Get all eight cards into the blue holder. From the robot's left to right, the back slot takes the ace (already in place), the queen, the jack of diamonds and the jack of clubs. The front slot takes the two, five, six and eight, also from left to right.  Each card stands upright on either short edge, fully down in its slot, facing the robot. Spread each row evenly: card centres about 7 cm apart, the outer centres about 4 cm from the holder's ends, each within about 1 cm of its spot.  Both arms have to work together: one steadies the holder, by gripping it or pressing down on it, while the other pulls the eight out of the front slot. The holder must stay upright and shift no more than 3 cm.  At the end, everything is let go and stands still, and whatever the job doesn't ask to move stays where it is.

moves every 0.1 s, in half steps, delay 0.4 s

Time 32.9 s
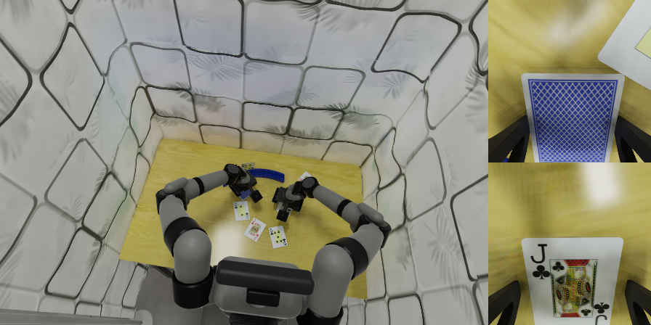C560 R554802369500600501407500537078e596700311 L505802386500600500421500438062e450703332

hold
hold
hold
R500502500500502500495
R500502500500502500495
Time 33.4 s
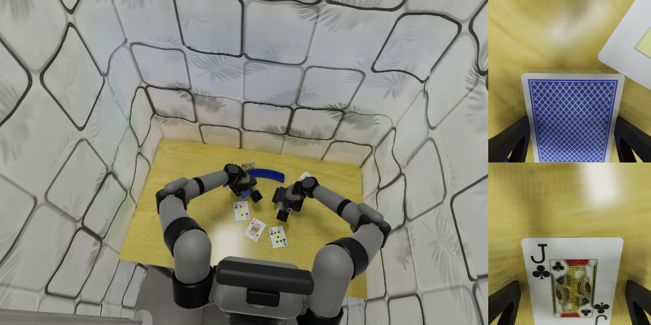C560 R554802369500600501407500537078e596700311 L505802386500600500421500438062e450703332

R500502500500500500495
R499502498500500500495
R499502498500500500495
R499502498500500500495
R497500500500500500495
R499500498500500500495
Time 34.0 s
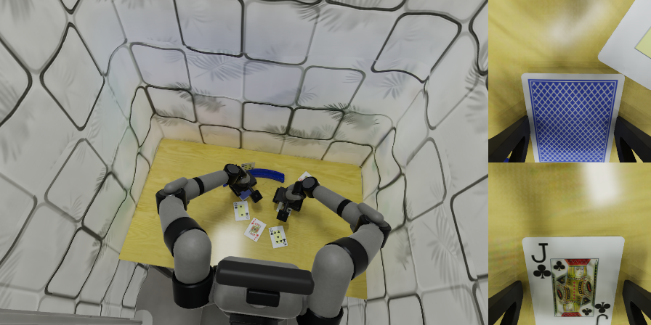C560 R554802369500600501407500538071e596700311 L505802386500600500421500438062e450703332

R499500498500500500495
R498500501500500500495
R497500500500500500495
R497500500500500500495
R497500500500500500495
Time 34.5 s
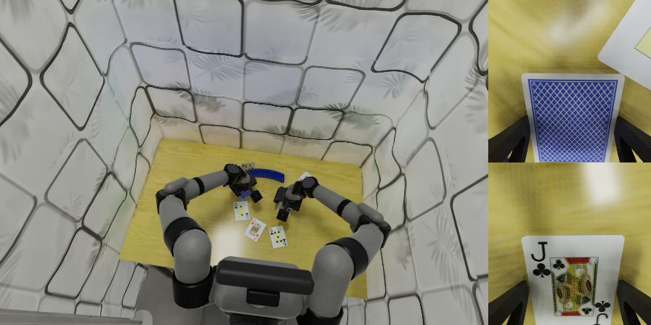C560 R554802369500600501407500538064e596700311 L505802386500600500421500438062e450703332

R497500500500500500495
R497500500500500500507
hold
hold
hold
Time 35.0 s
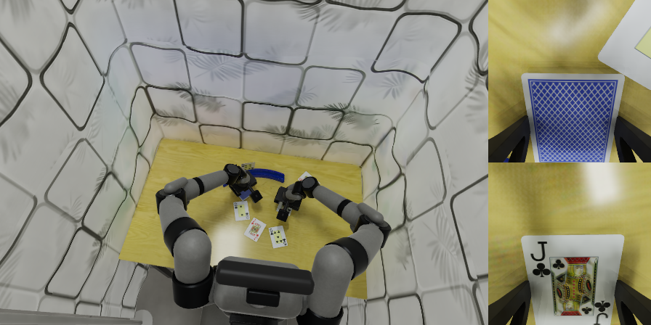C560 R554802369500600501407500538062e596700311 L505802386500600500421500438062e450703332

R498500501500500500504 L500482500500500500504
L499464498
L501462489490498490500
L501464489481496479500
L498470481478496474500
L494472479476494476500
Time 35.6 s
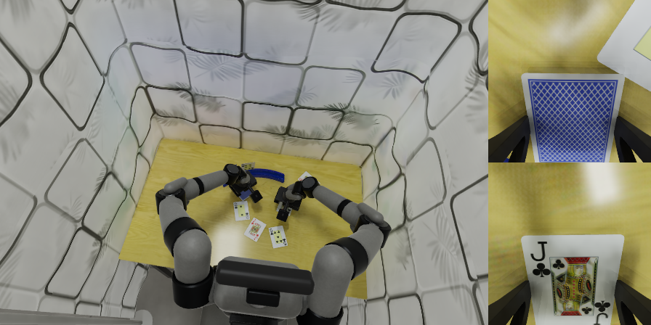C560 R554802369500600501407500538062e596700311 L506801385501600500421501438062e449702332

L495476471474494477500
L495472471474494477500
R500480500 L494464472476494476500
R500460500 L489462473476492476500
R506466501500530500500 L487460470474492477500
